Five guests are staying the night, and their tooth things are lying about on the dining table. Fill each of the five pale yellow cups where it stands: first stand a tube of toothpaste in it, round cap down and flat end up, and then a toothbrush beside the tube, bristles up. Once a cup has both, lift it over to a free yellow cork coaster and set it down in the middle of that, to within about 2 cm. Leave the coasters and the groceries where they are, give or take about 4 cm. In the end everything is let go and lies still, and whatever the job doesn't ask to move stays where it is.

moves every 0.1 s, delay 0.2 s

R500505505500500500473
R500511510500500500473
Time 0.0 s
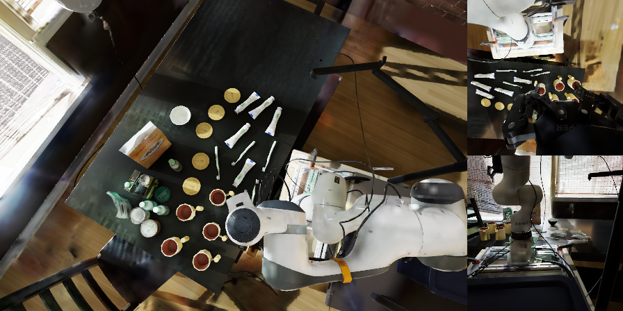C576 R515716241513599495461500408088e626656245

R499520529500500500476
R498528547501500500486
R498535569501500500495
R498540581502499500500
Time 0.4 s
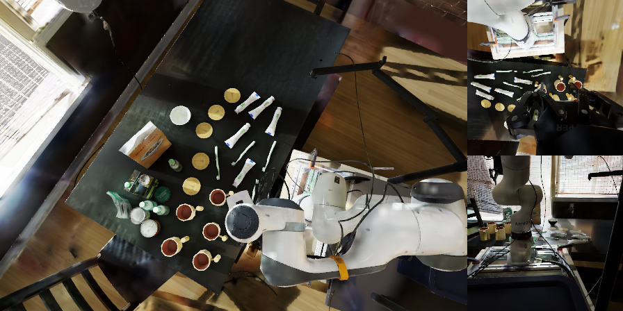C576 R515720245513599495460501408062e625656246

R499543588501496500500
R500544589501493500500
R500545588499489500500
R500545587498485500500
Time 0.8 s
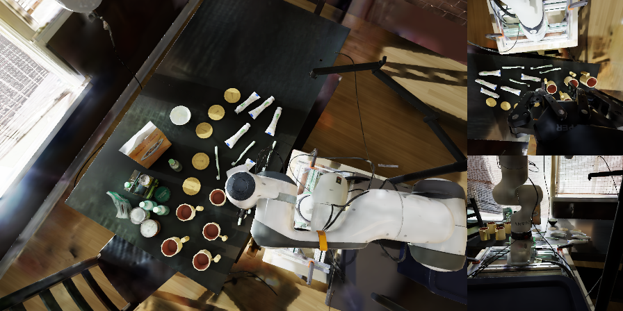C576 R515732270513599497461502408062e622654247

R501546587496481501500
R501547587495478502500
R502549588495477503500
R502549588495477504500
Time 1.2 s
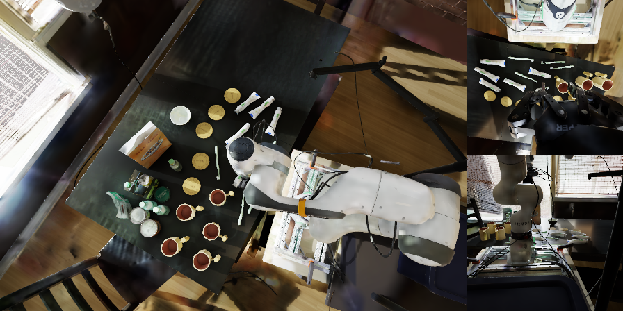C576 R515746295511599495476498403062e614650251

R503550588494476505500
R503549589494476506500
R503548592495476508500
R502548593495476509500
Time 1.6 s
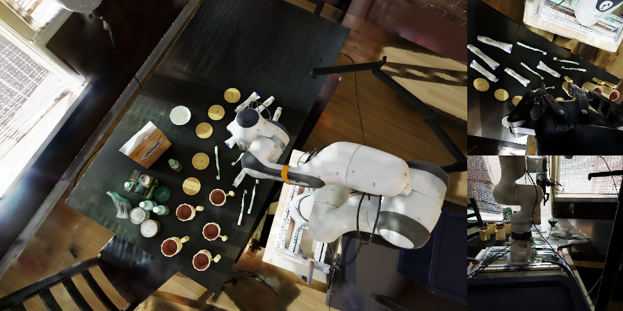C576 R517761319506599491499491400062e601647260

R501549594495476511500
R500549595495476511500
R500550597497475512500
R501551600498475512500
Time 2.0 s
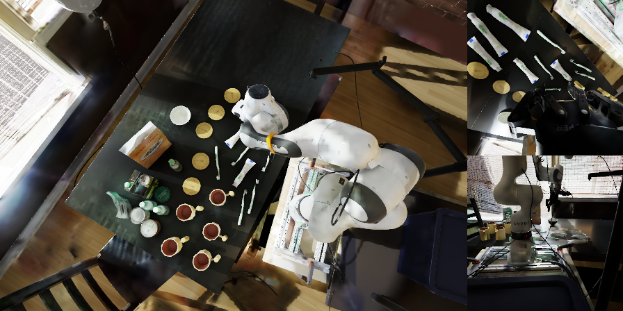C576 R519774343495599484523485404062e582648272

R502552601500476513500
R503552601500476513500
R502552597500477513500
R499550595500478513500
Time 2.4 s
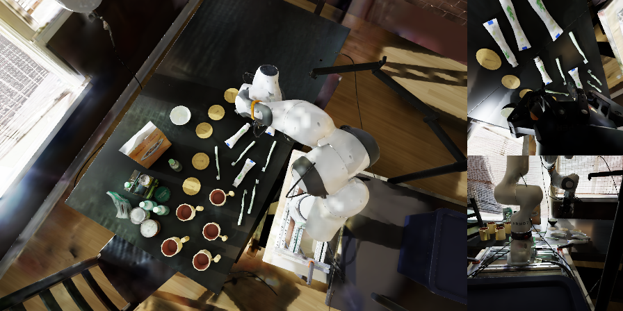C576 R521788370485597482546490412062e561657288

R498550593500482512500
R497550591499485511500
R496548580499489509500
R495546570499492507500
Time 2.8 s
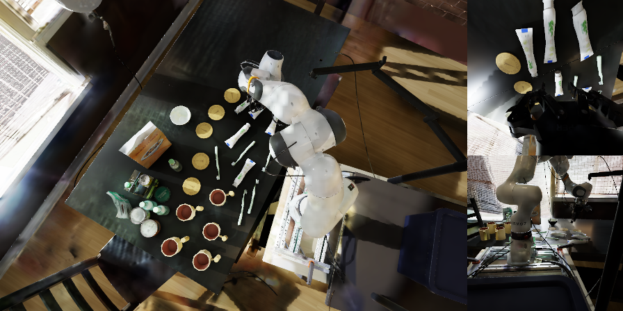C576 R524802396479596480561497421062e553674308

R493537551499494505500
R490528536499496504500
R489515523499497504500
R489505515499497504500
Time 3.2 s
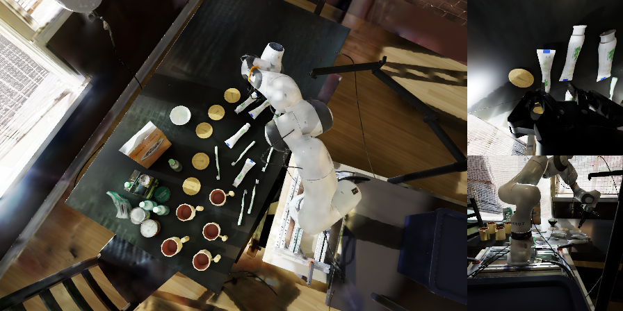C576 R526815411477595478565498424062e552690322

R491498510499498504500
R493495507499498504500
R495495506499499504500
R496496505499499504500
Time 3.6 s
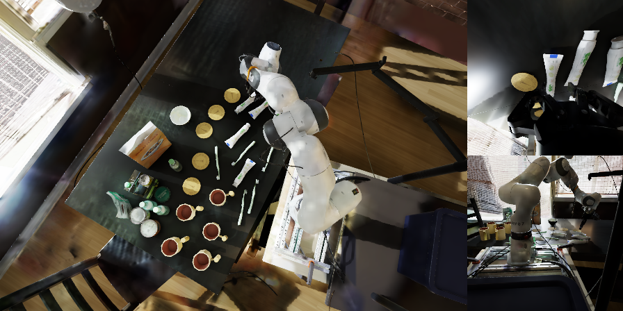C576 R524817414478595478566498425062e552695325

R497498504499499503500
R498500503
R498501501
R498501500
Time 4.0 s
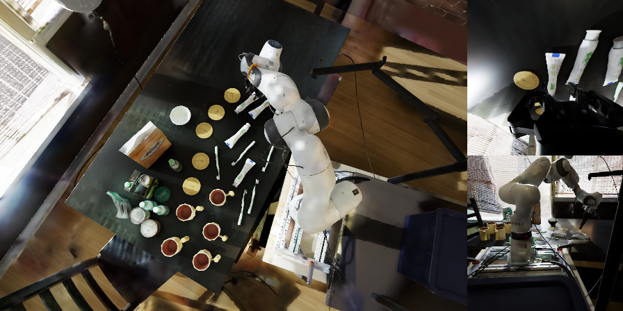C576 R524816415475594477567500425062e553696325

hold
hold
hold
hold
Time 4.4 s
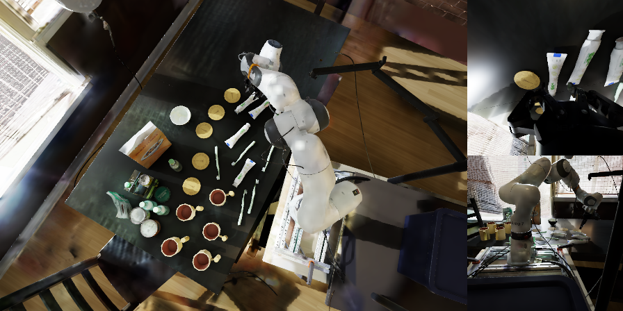C576 R523816415475594477567500426062e553697326

hold
R501508498
R501517498
R501534498
R500548499
R500547503
R501540506
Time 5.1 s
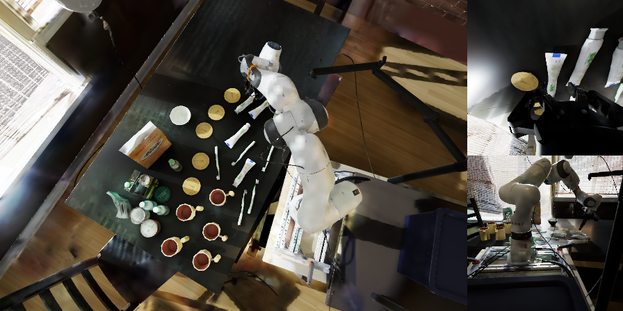C576 R523822413475594475567498426062e553700327

R500524509503501500500
R499510510503501500500
R499502510503501501500
R499500509503501501500
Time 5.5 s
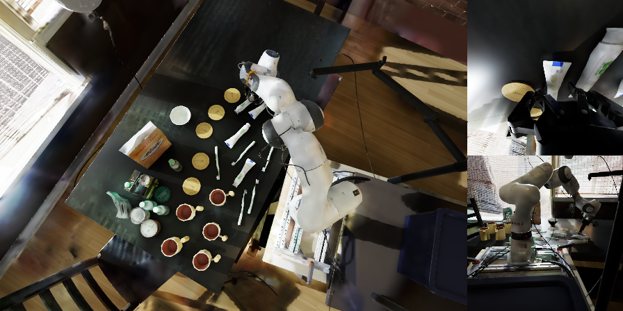C576 R524832412476594474567497426062e553706329

R499501507503501501460
R500502506502501500460
R500502504502500500460
R500502503502500500460
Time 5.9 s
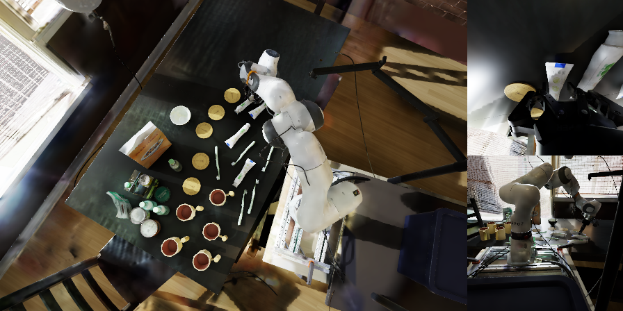C576 R523832414475594476567499426049e553706329

R500502502501500500462
R501502500500500500469
R501494499500500500470
R501486499500500499470
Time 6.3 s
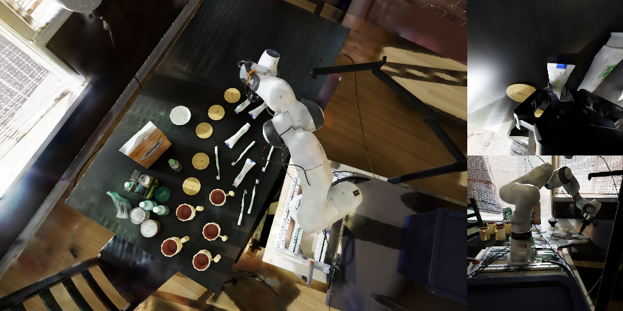C576 R523832415474594477567500425031e553706329

R499469491
R496452483
R490441456499498498490
R486436430498497497490
R483439406498493493490
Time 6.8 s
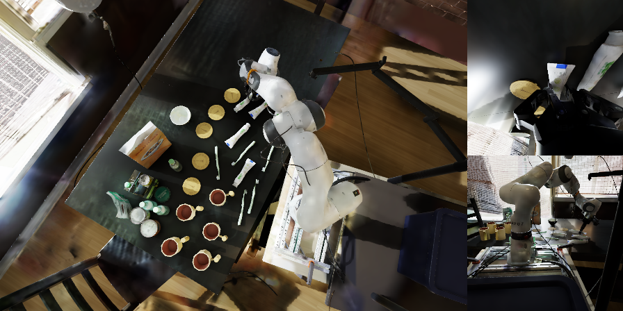C576 R521826415473594478567502426031e552700326

R484443392498490490490
R486448385500484486490
R489450384502481483490
R491452386507477481490
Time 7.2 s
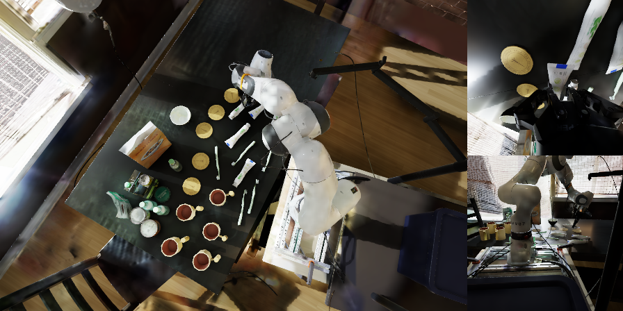C576 R512812392481595475575497434031e549682313

R492453389511474481490
R492454391516472483490
R492455393520471485490
R492457394525470489490
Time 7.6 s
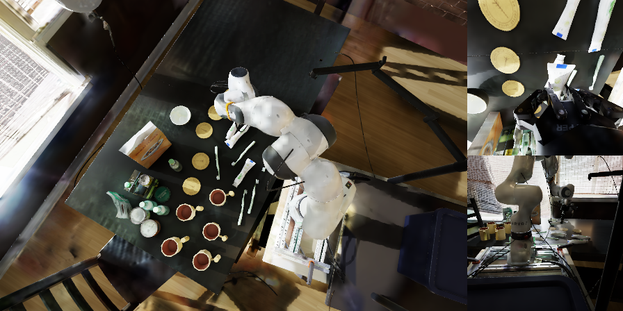C576 R503801364507598484590487458031e548665292

R491458396528469492490
R491460396531468498490
R490462398532467503490
R489465398533466508490
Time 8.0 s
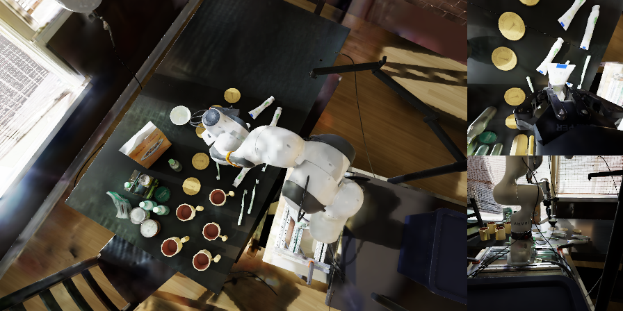C576 R494790336520596518598482487031e558653273

R488468400533465512490
R487471402532465516490
R487474405531464519490
R487476409529464521490
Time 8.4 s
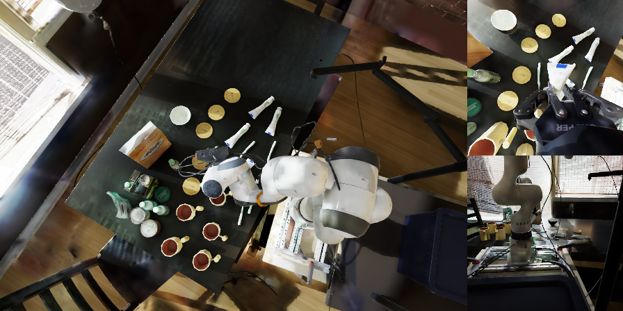C576 R485782305497584554597489522031e571647263

R486477412528463523490
R484479414523464523490
R482481414519464523490
R480485415514468520490
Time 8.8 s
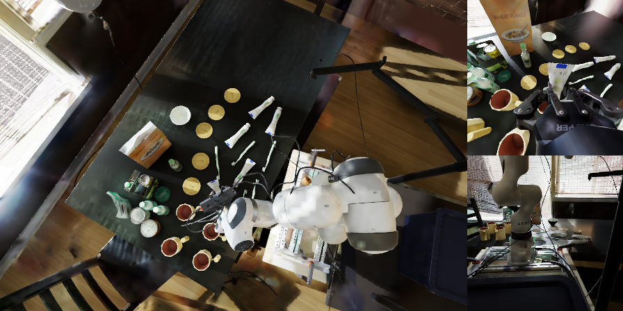C576 R478778274457563565581496558031e577646256

R479490415510473517490
R480499424506481512490
R480505432504487509490
R482510452502493507490
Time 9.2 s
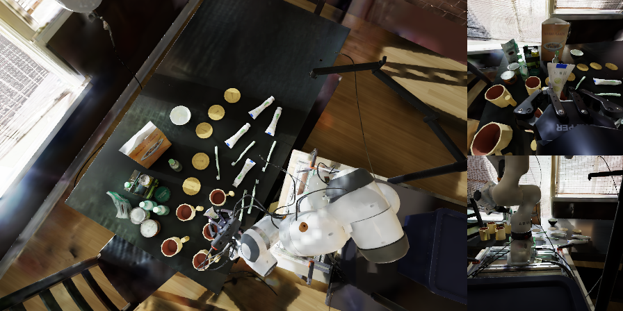C576 R473775247430548553559499580031e575647250

R485512468501497506490
R489510485501500505490
R492504495501500505490
R495499500501500505490
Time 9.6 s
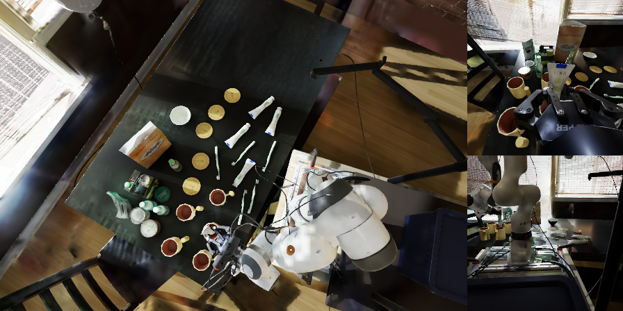C576 R470779234425545549554499584031e567648246

R496495502501500505490
R497492502500500505490
R497492502500500505490
R498493502500500504490
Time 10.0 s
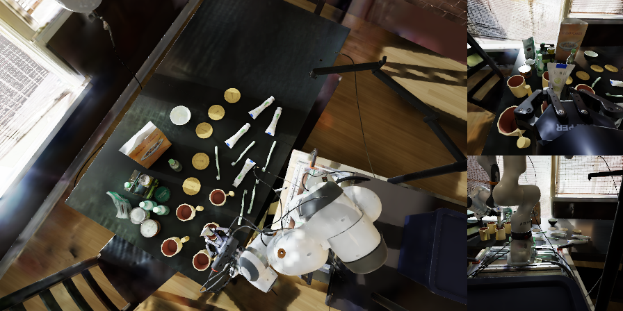C576 R469780233426545549555499584031e564650244

R499495502500500503490
R500497503
R501499503
R502500503
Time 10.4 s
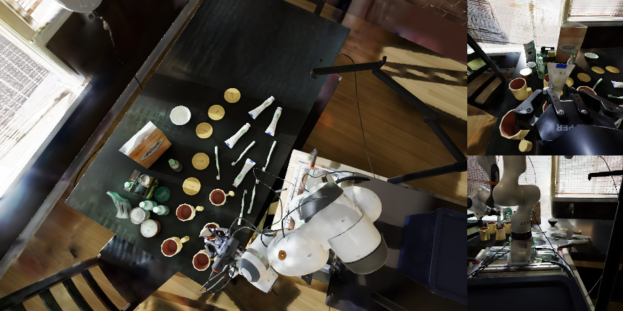C576 R468778233424542549554501584031e564650244

R502500503
R502500502
R502499501
hold
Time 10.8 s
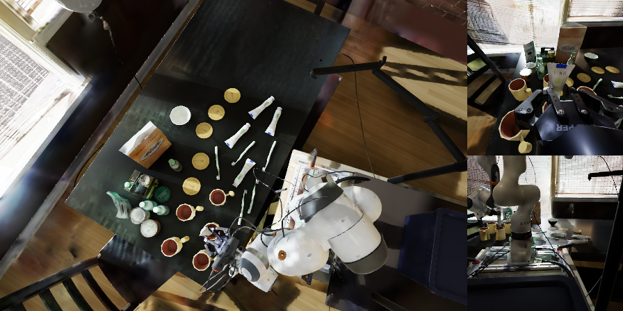C576 R468779234424542549555501584031e564650244

hold
hold
hold
hold
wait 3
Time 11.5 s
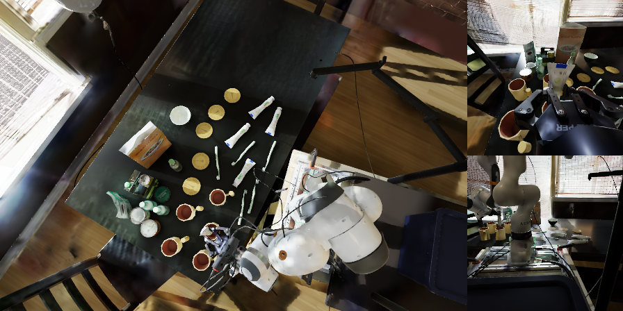C576 R468778234424542549555501584031e564649244

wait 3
R499506499501500500490
R499511498
R497524499503499501490
R495538500504499502490
R494554501504499502490
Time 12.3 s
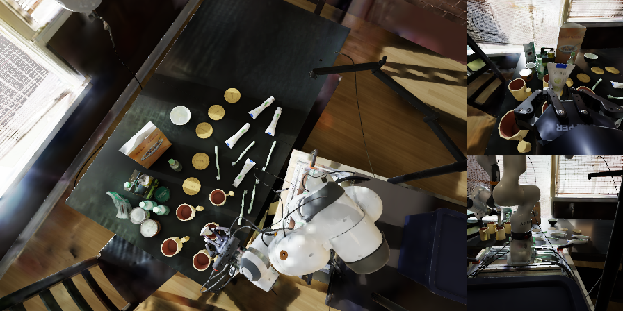C576 R469779234423541549554500584031e561651243

R492566500
R491566498
R489563497
R490550497
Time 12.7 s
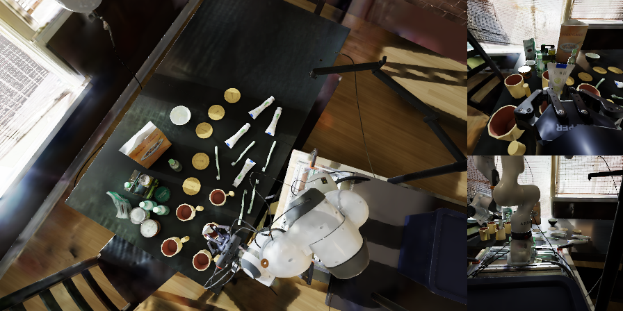C576 R469791235422539549552499585031e552656240

R490538497
R492524497
R493515497
R494510498500501501528
